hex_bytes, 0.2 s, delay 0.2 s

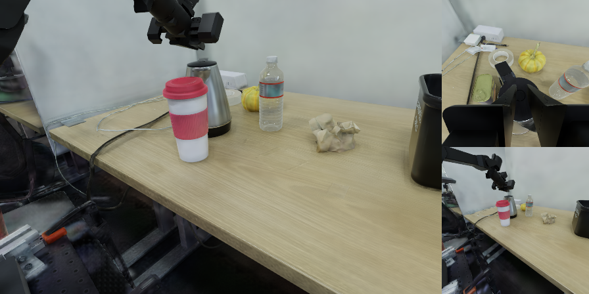R -61 76 726, 38 61 69, 88 0 -48, 14. Camera 305, -3 45 89, 100 7 0

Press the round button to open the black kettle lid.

7E07F6825800800800FFF
